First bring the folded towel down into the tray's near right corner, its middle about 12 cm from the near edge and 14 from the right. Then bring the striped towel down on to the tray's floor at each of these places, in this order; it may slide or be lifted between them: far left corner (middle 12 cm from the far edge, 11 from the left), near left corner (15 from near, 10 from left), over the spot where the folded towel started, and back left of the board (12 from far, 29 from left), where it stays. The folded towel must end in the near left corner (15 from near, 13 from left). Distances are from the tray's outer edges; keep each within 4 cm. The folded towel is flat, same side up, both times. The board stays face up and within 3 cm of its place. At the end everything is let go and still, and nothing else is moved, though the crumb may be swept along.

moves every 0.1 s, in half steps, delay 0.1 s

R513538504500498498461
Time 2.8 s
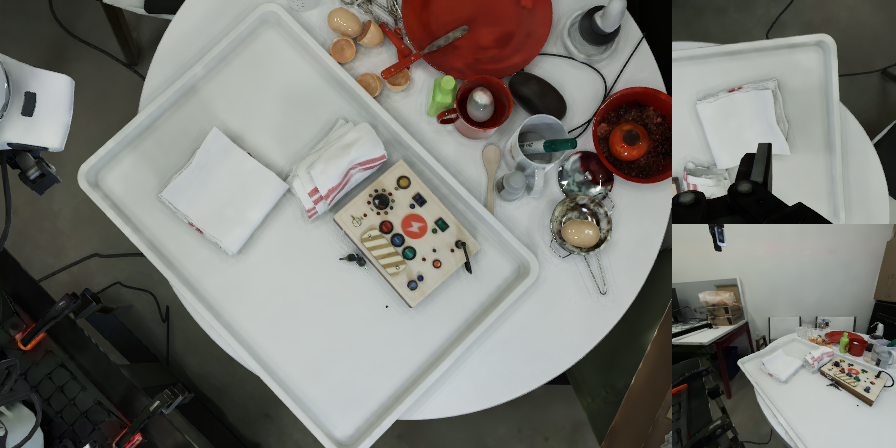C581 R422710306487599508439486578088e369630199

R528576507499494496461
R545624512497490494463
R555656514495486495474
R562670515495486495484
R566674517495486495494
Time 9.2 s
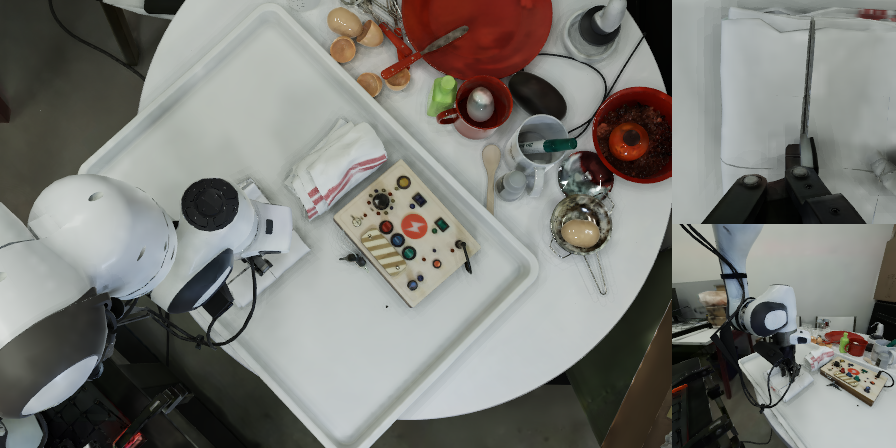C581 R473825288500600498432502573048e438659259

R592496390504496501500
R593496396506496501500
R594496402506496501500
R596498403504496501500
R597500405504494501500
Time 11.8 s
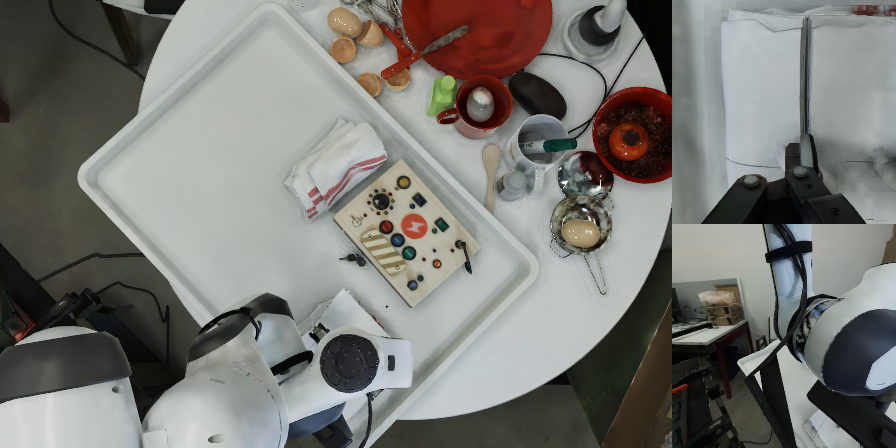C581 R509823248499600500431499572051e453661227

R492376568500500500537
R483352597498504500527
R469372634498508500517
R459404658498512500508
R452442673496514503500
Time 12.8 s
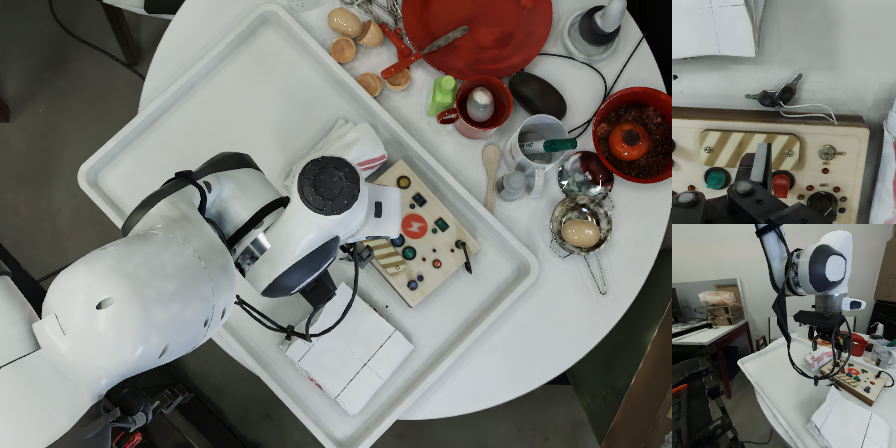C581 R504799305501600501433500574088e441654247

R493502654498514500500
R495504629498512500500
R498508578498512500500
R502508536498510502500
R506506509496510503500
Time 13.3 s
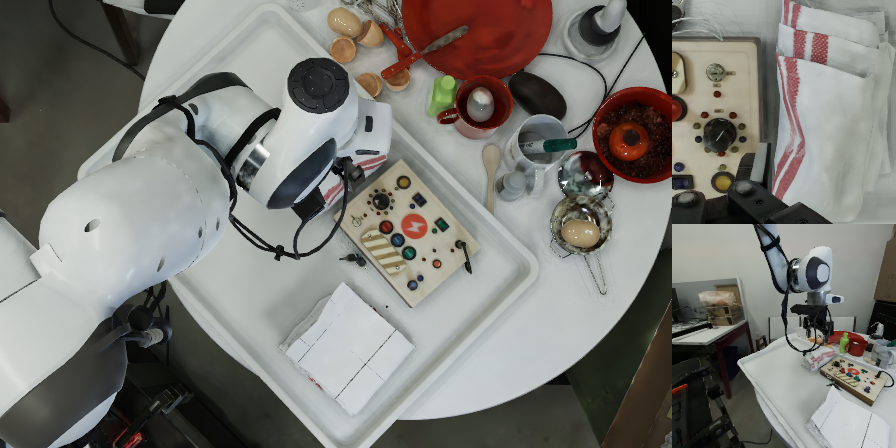C581 R503799325501600501435499576088e440659256

R506502499496508503500
R502500500498508500500
R498500500498506500500
R494500501
R494500501
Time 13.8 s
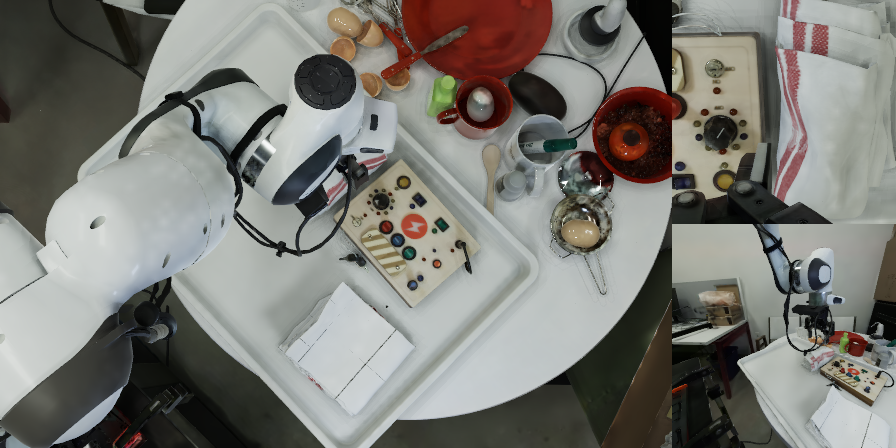C581 R503799324500600501437500578088e441660257

R496500503
hold
hold
hold
hold
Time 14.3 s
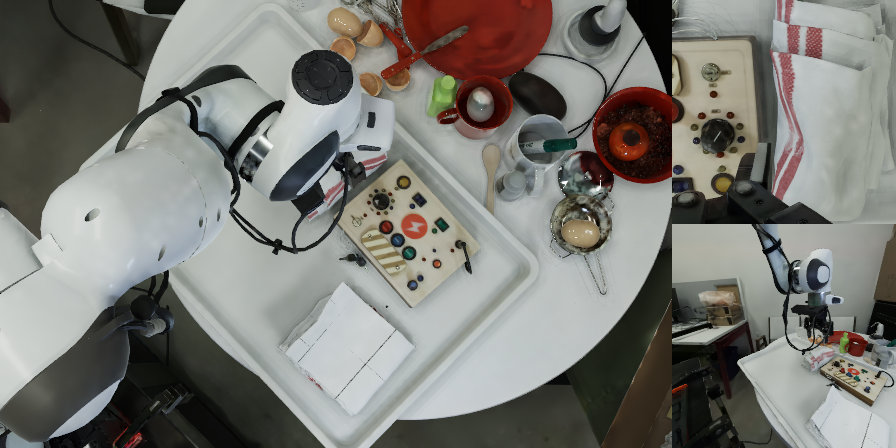C581 R503799325500600500437500578088e440660258

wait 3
R499522496
R501544494
R501566492500498502500
R503578495
R509582503
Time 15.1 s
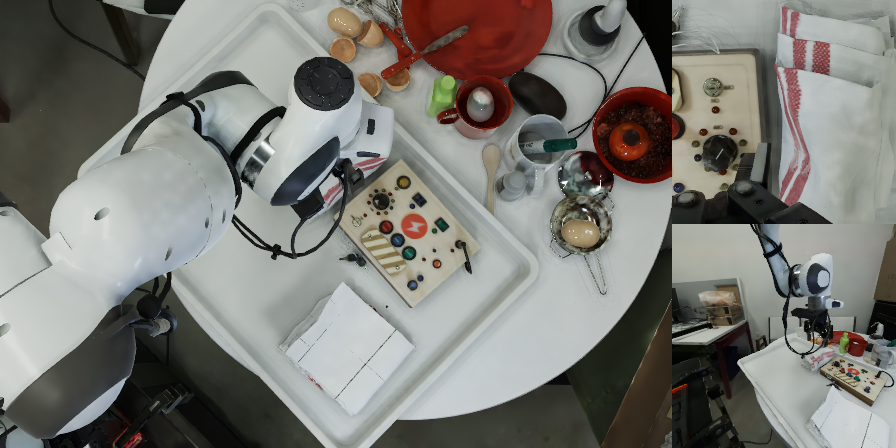C581 R502807322498600498438500579088e442664259

R509580506
R512574510504496497500
R512566510503496495500
R512544510503496495500
R512526510503494495500
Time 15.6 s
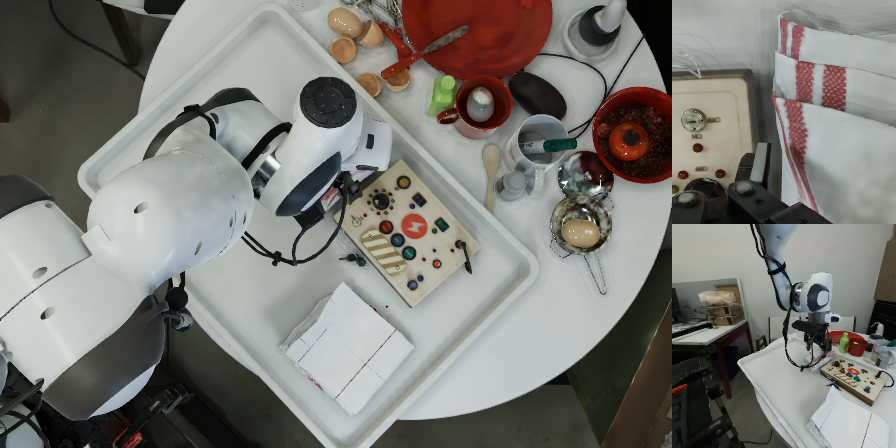C581 R502818322497600499439500579088e445671261

R512510510503494495500
R512502508503494495500
R509502506503494495500
R507502505503494495500
R505504503501496496500
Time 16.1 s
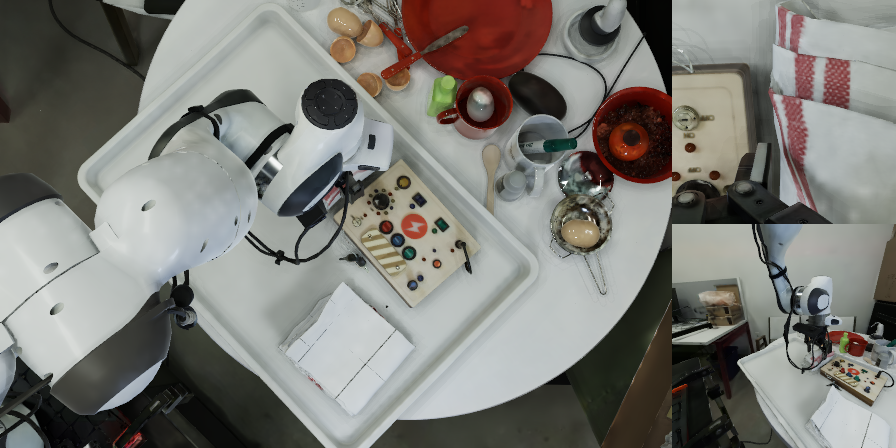C581 R503819323499600500438499578088e446673262

R502504500
hold
hold
hold
hold
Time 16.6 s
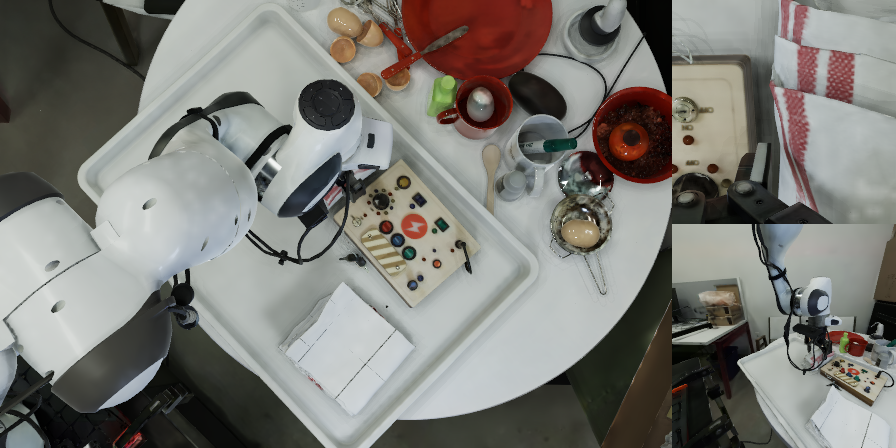C581 R503819324500600500437500577088e446673262

hold
R498498498500500500460
R498496498500500502460
R498496498500500502460
R498494498500500502460
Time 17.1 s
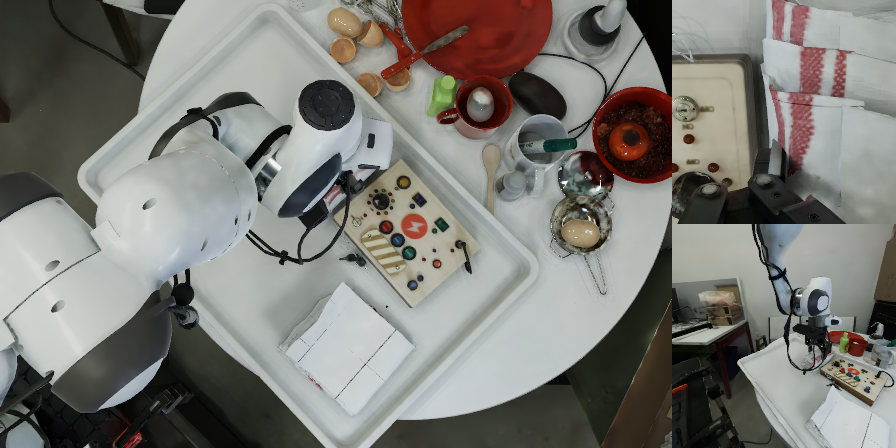C581 R504819324500600500437500578065e446673262

R493496495498500502460
R489496494498500502460
R466500516499500504460
R444504541499502504460
R419504569499504504460
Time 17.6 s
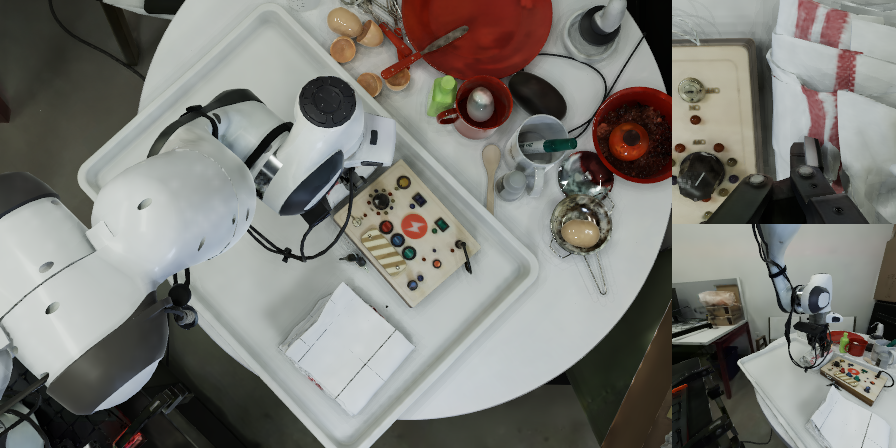C581 R504817326501600501436500577044e444672264

R401504591499506504460
R394504600499508504490
R396504602497510505490
R402506601497510505460
R408508598497512505461
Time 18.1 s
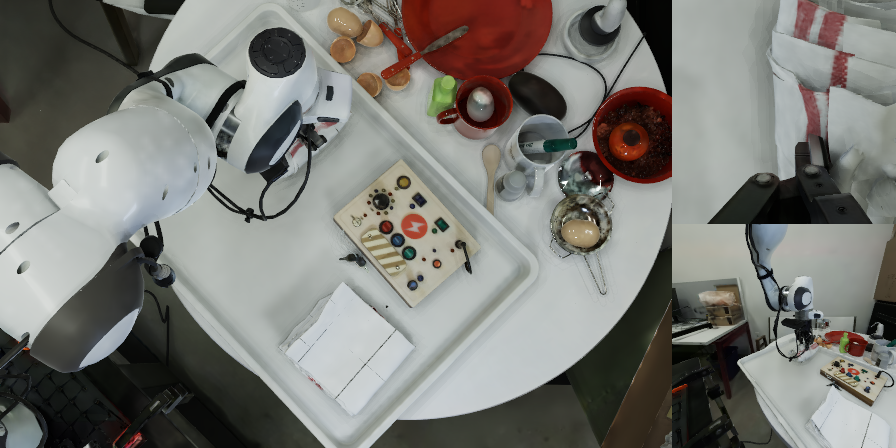C581 R486816344501600501437500577039e438672271

R423510589497512505461
R437508580497512505462
R465508553497510505490
R487508529496508503490
R500508510496508503490
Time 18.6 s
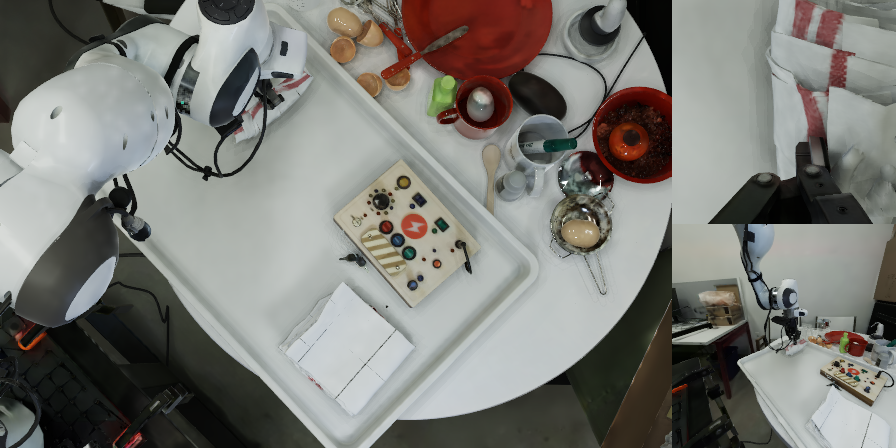C581 R474816357501600501438500578039e431675278

R505508503497508505490
R504508501497508505490
R502508502499508504490
R500506502499506504490
R500506500
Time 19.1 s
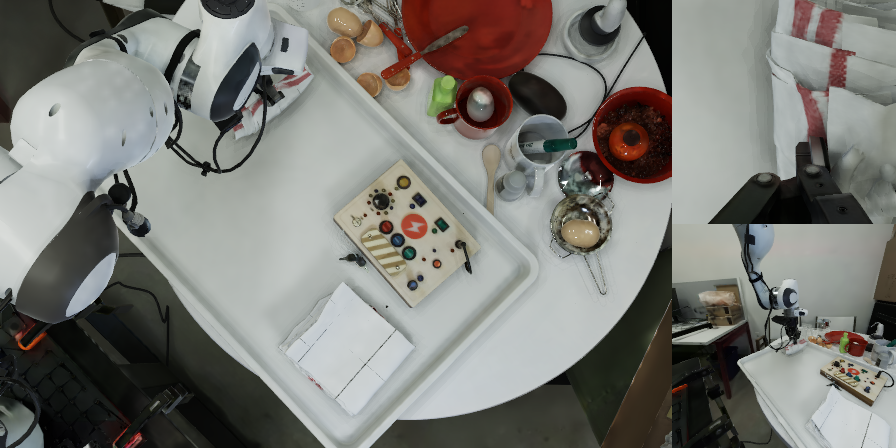C581 R474816358500600500440500580039e431675278

R500506500
R475506476
R451506454
R419506425
R390504398
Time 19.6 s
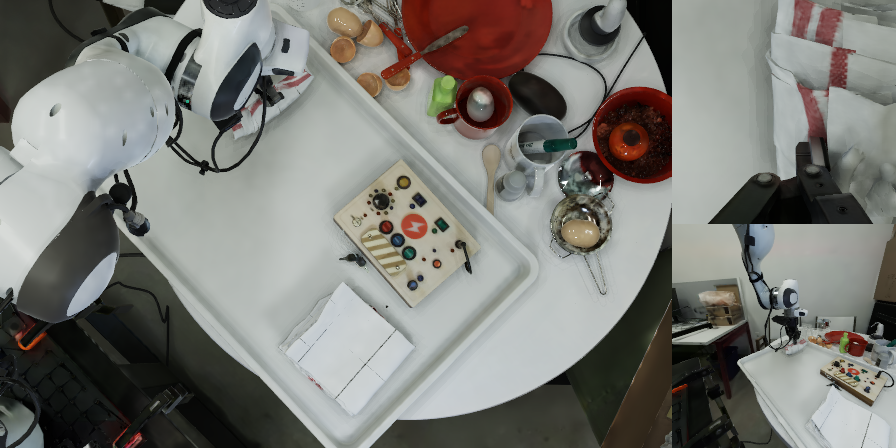C581 R472817356500600502441499581039e430673278

R368504375
R357504363
R356504353494498501490
R357504349494496501490
R367504357494496499490
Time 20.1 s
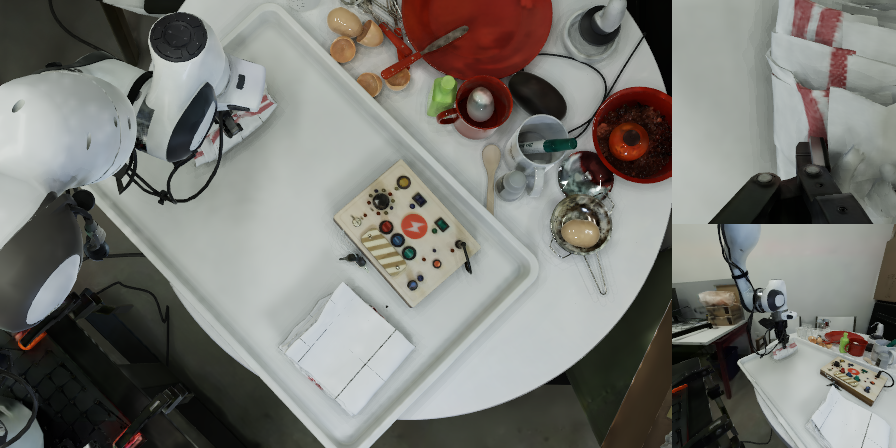C581 R453817340500600502442498581039e424663275

R378504365494496501490
R408504393494496501490
R436502418
R485502426
R521502427
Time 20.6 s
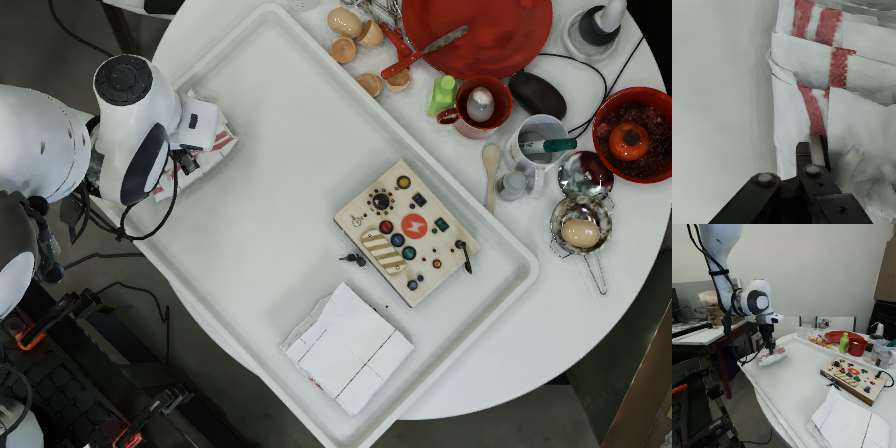C581 R443817330500600501442499582039e421657272

R558502416
R585502406
R590502404500494500490
R585502409500494500490
R548504430500492500490
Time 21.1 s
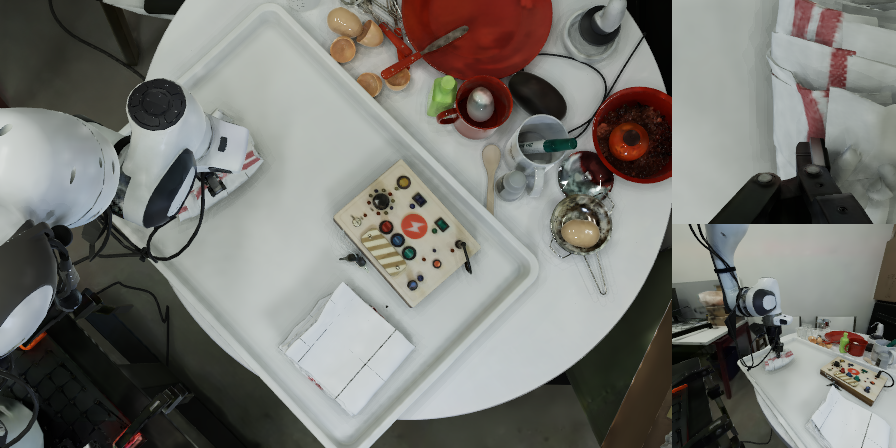C581 R458817320500600500444500583038e425657269

R516504452500492502490
R521504484500490502490
R542504507500490502490
R576504529500492502490
R606504546500492502490
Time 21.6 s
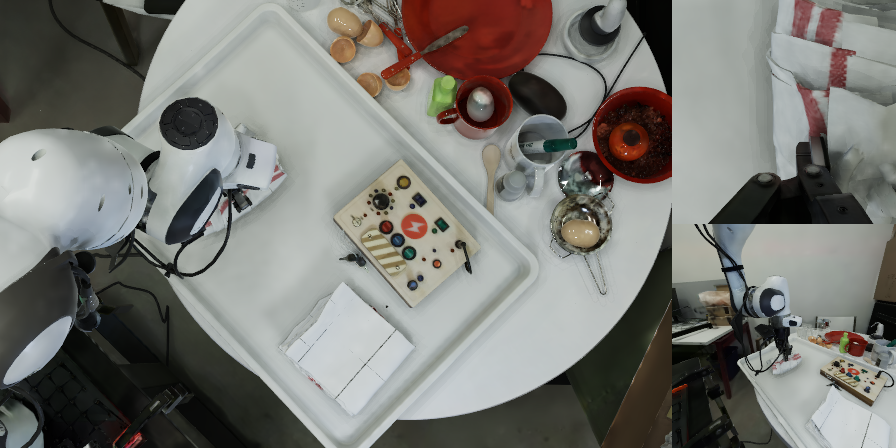C581 R466816318500600499443500582038e431658266

R622506557500492502490
R625506565502492502490
R628508558502494502490
R629508550502494502490
R619510529503494504490
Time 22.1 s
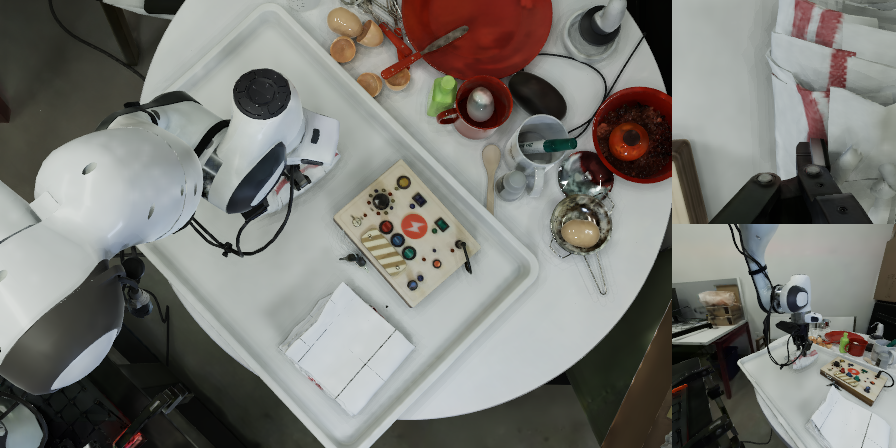C581 R492816326501600498443502582038e439667265

R610510513505494503490
R572506505505494503490
R537502503505494503490
R509502506503492504490
R496500509502492502490
